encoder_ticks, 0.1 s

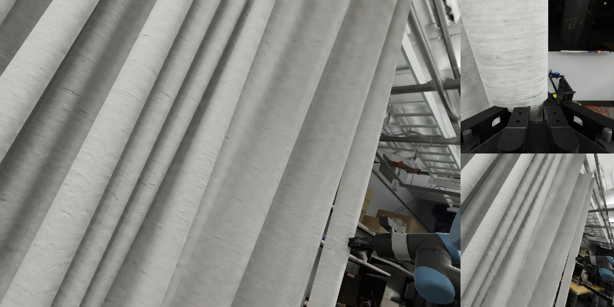R joints -257 -80 91 -151 -30 -37, 475 -530 526, 92 -18 -33, -19 -98 1, 7. Camera 236 458 471, 65 -73 20, -73 -55 40
-879,1143,3083,335,1701,1622,7

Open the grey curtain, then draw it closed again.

-882,1149,3083,342,1697,1621,0
